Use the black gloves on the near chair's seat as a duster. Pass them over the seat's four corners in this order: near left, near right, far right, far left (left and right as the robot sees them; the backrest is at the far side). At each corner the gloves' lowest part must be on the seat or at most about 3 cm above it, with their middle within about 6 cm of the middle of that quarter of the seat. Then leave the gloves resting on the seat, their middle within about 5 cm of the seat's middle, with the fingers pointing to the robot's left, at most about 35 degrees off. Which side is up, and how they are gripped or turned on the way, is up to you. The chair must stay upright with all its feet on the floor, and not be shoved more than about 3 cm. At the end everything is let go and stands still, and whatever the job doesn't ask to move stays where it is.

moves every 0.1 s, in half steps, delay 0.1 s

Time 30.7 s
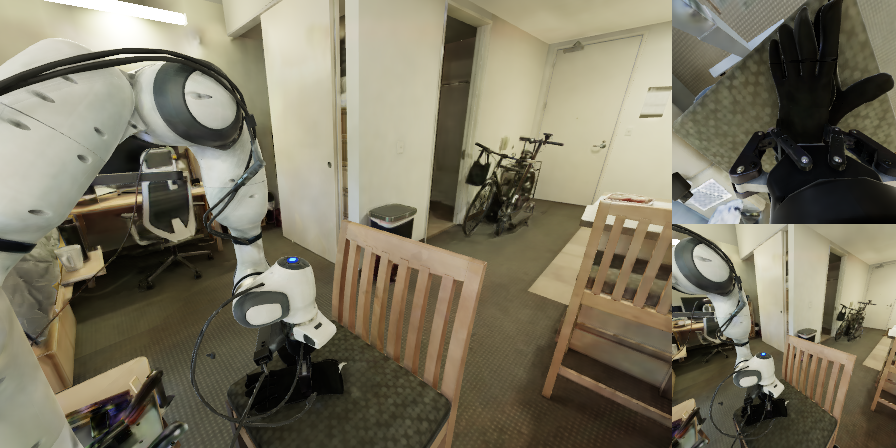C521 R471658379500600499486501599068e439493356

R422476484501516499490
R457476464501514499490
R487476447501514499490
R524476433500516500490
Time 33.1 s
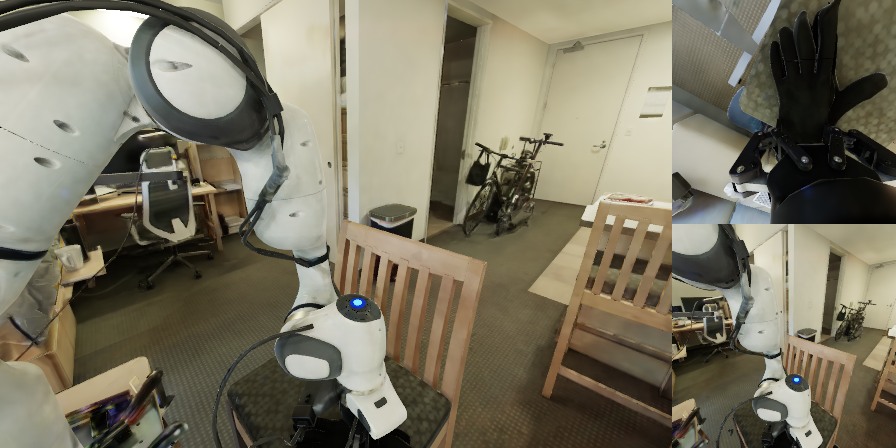C521 R510656338500600500528500596067e461492333

R574498568497514500490
R574498565497516500490
R576498561497516500490
R575496559497518500490
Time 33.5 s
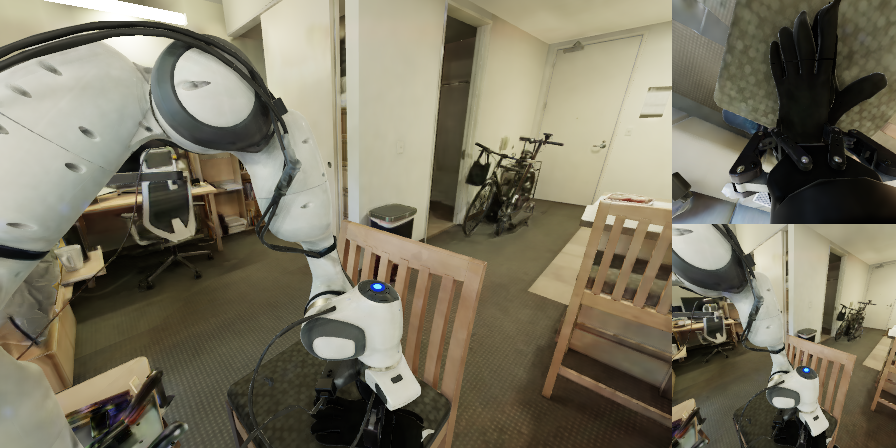C521 R518656350500600501534499594067e459496340

R575496559497520500490
R561496569497520500490
R550496576496518501490
R521496580496514501490
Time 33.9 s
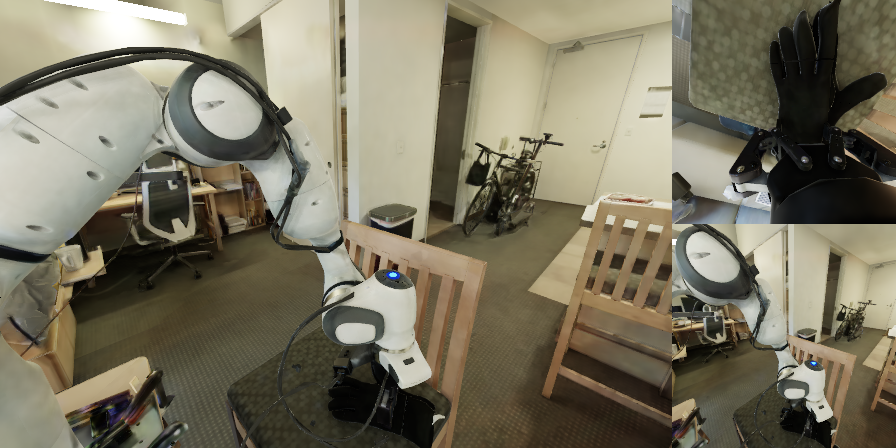C521 R526656360500600501542499591067e457500345

R500494581496512501490
R476492572496512501490
R462490566494512500490
R453488561494512500490
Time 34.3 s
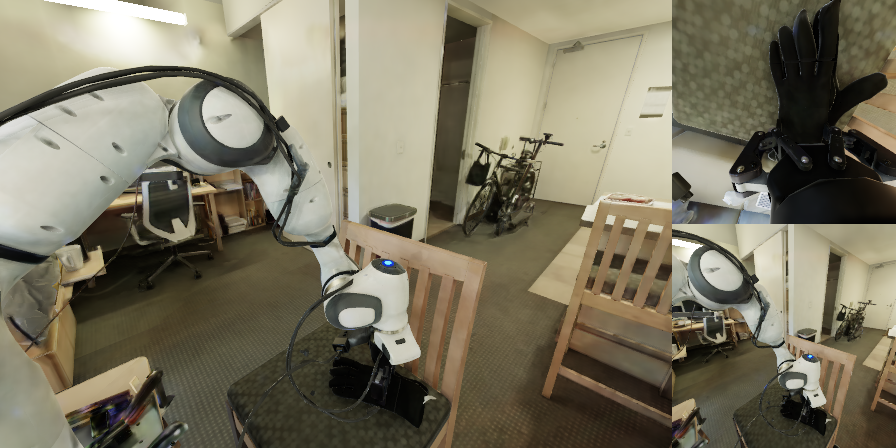C521 R522657373500600501546499589067e453503351

R447486558497512500490
R445486555497514500490
R441484551497514500490
R441484551497514500490
